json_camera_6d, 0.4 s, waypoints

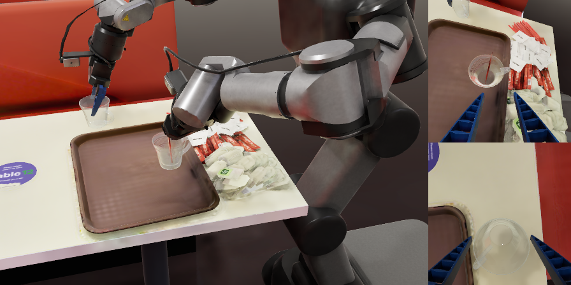R -342 -112 1427, -34 83 43, -22 -52 83, 100. L -63 -23 1171, -19 23 95, 88 -39 27, 48. Camera 739, 0 -85 -53
{"right": {"position": [-0.342, -0.112, 1.427], "rotation": [-0.916, -0.187, -0.355, -0.215, -0.518, 0.828], "gripper": 0.100}, "left": {"position": [-0.063, -0.023, 1.171], "rotation": [-0.431, -0.892, 0.134, 0.883, -0.386, 0.267], "gripper": 0.048}}

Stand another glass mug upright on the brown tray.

{"right": {"position": [-0.344, -0.105, 1.430], "rotation": [-0.917, -0.186, -0.353, -0.213, -0.520, 0.827], "gripper": 0.072}, "left": {"position": [-0.033, -0.006, 1.172], "rotation": [-0.615, -0.724, 0.312, 0.782, -0.509, 0.360], "gripper": 0.049}}
